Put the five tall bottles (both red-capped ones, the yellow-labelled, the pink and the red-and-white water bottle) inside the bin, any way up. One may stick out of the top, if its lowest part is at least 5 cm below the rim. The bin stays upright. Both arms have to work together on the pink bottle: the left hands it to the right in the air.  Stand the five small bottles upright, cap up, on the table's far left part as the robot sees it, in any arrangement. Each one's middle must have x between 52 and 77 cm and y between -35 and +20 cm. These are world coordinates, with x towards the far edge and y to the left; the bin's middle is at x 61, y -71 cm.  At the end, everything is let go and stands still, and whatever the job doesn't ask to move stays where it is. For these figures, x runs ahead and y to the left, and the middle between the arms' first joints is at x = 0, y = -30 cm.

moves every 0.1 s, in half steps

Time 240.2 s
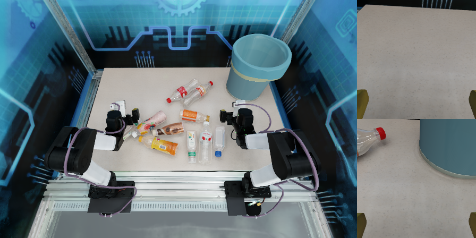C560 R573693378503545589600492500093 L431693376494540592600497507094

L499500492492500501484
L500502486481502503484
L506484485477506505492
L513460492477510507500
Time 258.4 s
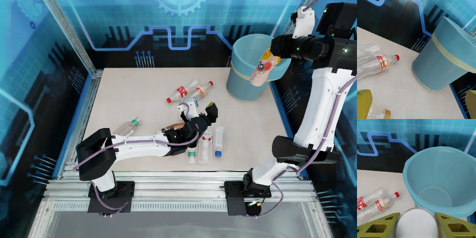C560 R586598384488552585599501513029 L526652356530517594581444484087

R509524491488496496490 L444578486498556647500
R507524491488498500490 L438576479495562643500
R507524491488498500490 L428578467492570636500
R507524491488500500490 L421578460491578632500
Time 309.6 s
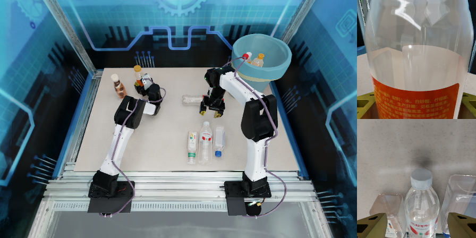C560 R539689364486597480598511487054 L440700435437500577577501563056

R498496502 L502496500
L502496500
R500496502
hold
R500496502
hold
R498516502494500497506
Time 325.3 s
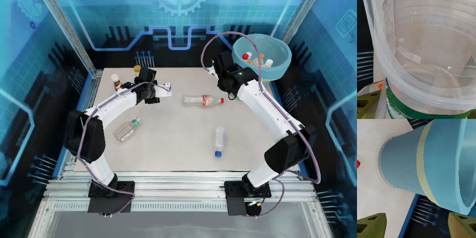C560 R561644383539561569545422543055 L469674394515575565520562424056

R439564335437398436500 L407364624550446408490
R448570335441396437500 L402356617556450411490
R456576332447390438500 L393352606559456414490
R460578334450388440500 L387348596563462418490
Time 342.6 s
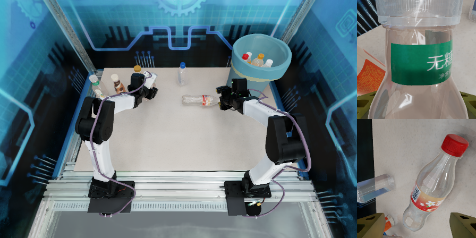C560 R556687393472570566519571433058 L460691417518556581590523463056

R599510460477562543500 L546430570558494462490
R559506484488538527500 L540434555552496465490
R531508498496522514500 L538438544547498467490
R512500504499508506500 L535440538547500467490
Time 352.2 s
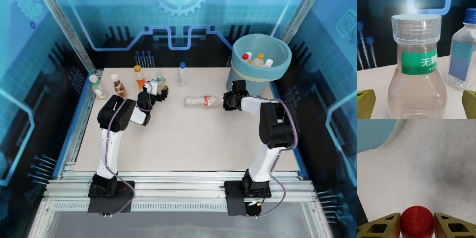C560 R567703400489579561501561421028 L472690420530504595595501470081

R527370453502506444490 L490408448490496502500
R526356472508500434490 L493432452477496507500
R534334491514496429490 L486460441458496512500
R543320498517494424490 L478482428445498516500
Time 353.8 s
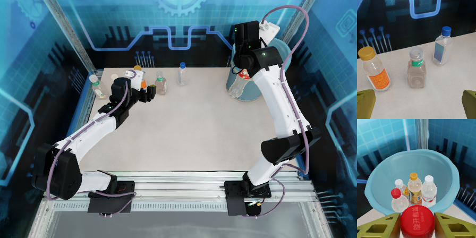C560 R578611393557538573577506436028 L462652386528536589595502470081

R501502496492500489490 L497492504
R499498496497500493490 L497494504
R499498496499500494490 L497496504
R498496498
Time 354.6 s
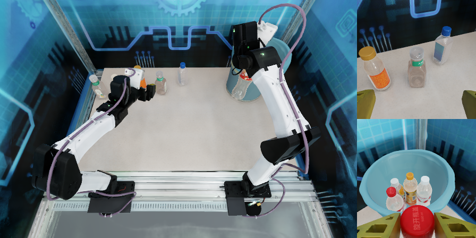C560 R579611393559537572577499437028 L462651386528538588595502470081

hold
hold
R500496500
R500494500
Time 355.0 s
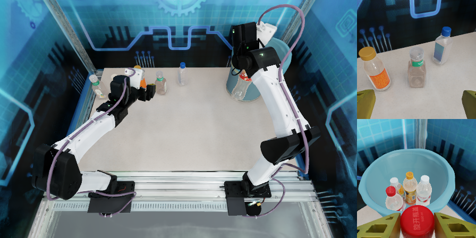C560 R578612393559538571577499437028 L462650386528538588595501470081

R500494500
R500492498
R500494498
R500494498
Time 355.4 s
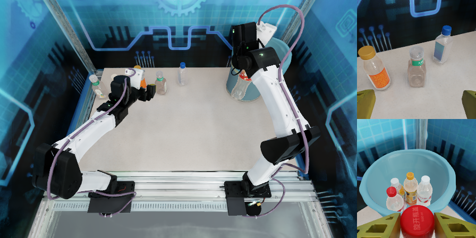C560 R578612393559537572577499437028 L462651386528538588595501469081

R500494498
R501494496
R495468503512498504490
R490442511525494506490
R486396512541486508490
R486360510555482510490
R488332500563474509490
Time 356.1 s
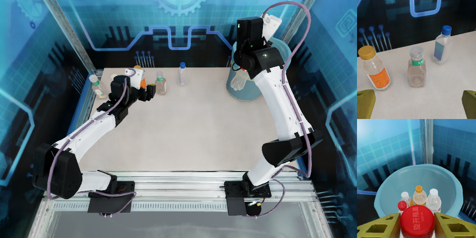C560 R577600395556526579579511440028 L462651386528538588595501469081

R489316494566470506490
R497334504557468496490
R504358515546468489490
R522400542531470480490
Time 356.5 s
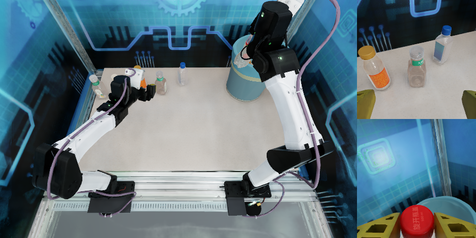C560 R579578394547504588585524454028 L462651386528538588595501469081

R533428564522472473490
R543468589509470469490
R548504616497468467490
R542558627480464471490
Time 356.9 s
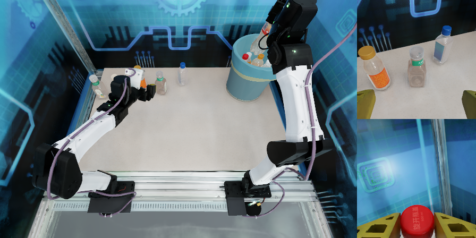C560 R591573403542495591590516459028 L462651386528538588595501469081

R534596626469462477490
R520618608462460486490
R513628593459460492490
R509636578456464498490
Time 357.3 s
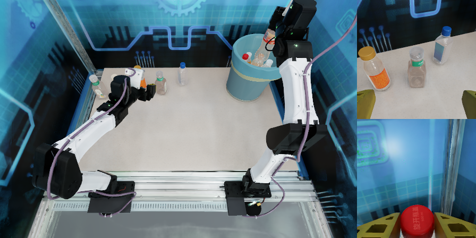C560 R598589417532509594595503468028 L462651386528538588595501470081

R510640570458466500490
R508640566461470504490
R509638562463472505490
R507636562469476507490
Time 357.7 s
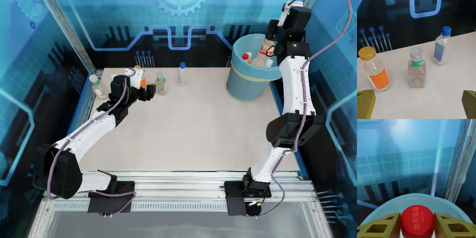C560 R601607425523525594597499476028 L462651386528538588595501470081

R505632561473478508490
R505630559476482509490
R505634559479486507490
R506636555481490505490
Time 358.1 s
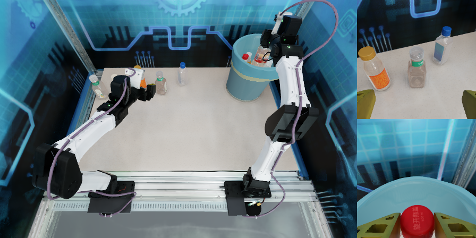C560 R602623431519536591598499480028 L462651386528538588595501470081

R508632554485492504490
R508618544489492504490
R507606537495492503490
R504586527495492505490
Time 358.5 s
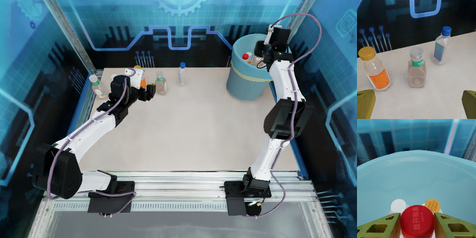C560 R603638435518543588598498481028 L462651386528538588595501470081

R505572521495492505490
R503548519499492504490
R504536517499492504490
R504532517499494504490
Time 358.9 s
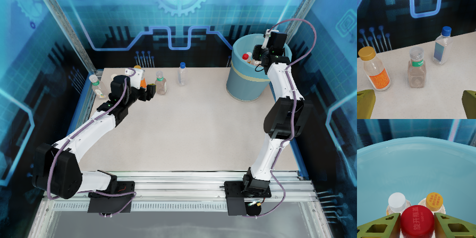C560 R602644435518545587598498481028 L462651386528538588595501470081

R504524517501494504490
R506524517501494504490
R504526515499494504490
R504530513497494504490
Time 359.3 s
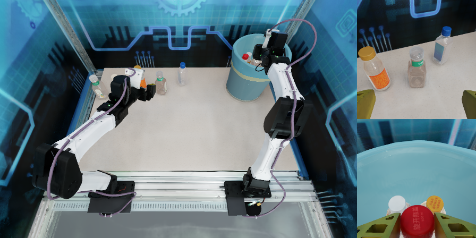C560 R603644436517544588598498482028 L462651386528538588595501470081

R502528510497494504490
R499518506
R498504502
R498496500
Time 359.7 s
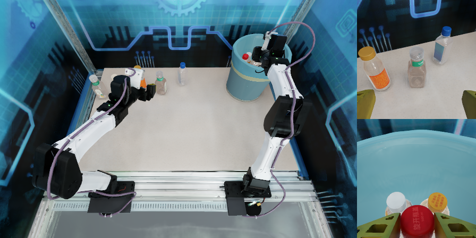C560 R603648437514545588599500484028 L462651386528538588595501470081

R498494500
R500496498
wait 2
R500498498500502500527
R500496498500502500527
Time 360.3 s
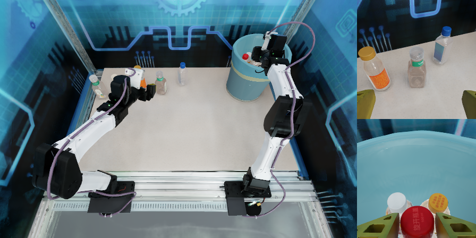C560 R603648437514545588599500485042 L462651386528538588595501470081

R500496498500502500523
R500496498
R500496498
hold
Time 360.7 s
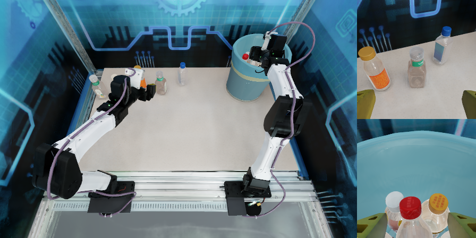C560 R603648437514545588599500485054 L462651386528538588595501470081

R499494492496502499500
R498492486494502501500
R497462477
R497432467
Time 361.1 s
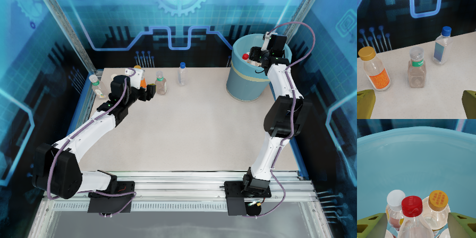C560 R603648436514547587599500485054 L462651386528538588595501470081

R493376465510500498500
R492334460525500496500
R491336452529500496500
R489342450529500496500
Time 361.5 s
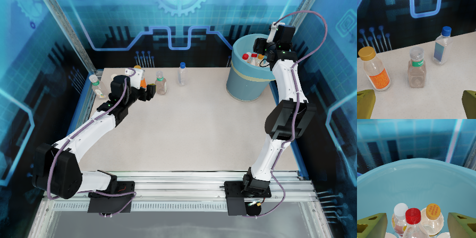C560 R603632433514539591599500485054 L462651386528538588595501470081

R485384437519498497500
R482422431508498499500
R474458401498498500500
R468482378492498501500
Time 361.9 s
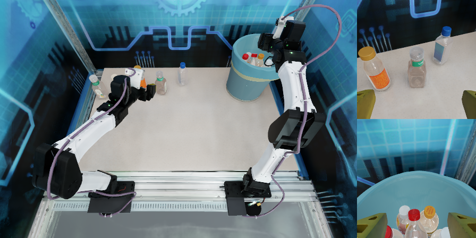C560 R601622423514535593599500485054 L462651386528538588595501470081

R462492363492498501500
R458484360
R463486383
R471492407
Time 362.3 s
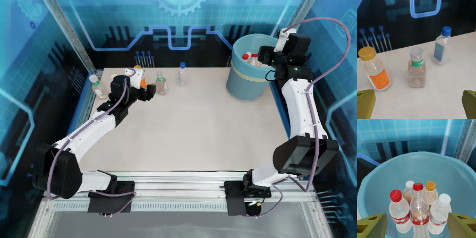C560 R596620403513536592599500486054 L462651387528538588595501470081

R484500447
R490506474
R494502489
R494500489
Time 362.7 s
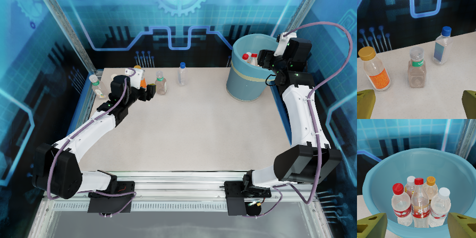C560 R595621399512536592599500487054 L462651387528538588595501470081

R494498489
R496498489
R498496490
R501496490
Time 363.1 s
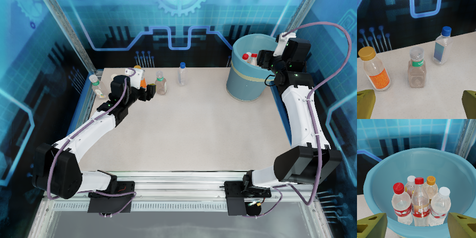C560 R594621399513536592599499486054 L462651387528538588595501470081

R499500494
hold
R500504500
hold
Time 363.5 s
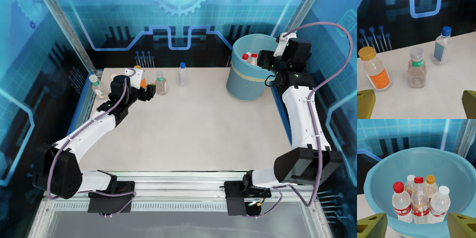C560 R594620398513537592599500486054 L462651387528538588595501470081

hold
hold
hold
hold
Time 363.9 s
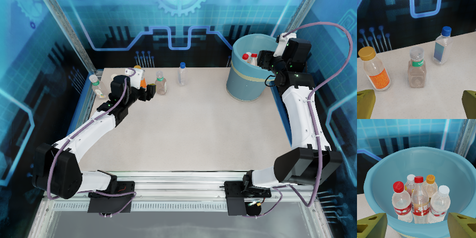C560 R594621398513537592599500486054 L462651387528538588595501470081

hold
hold
hold
hold
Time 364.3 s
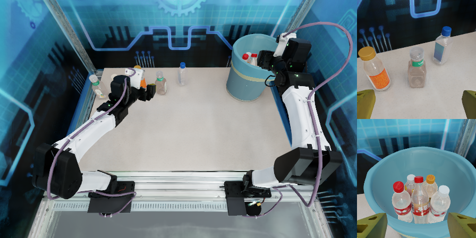C560 R594621398513537592599500486054 L462651387528538588595501470081

hold
hold
hold
hold
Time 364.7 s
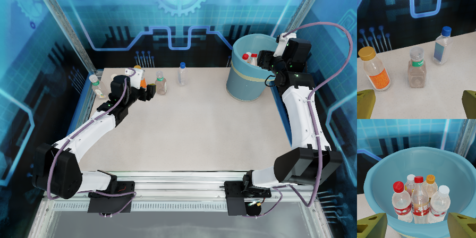C560 R594621398513537592599500486054 L462651387528538588595501470081

done
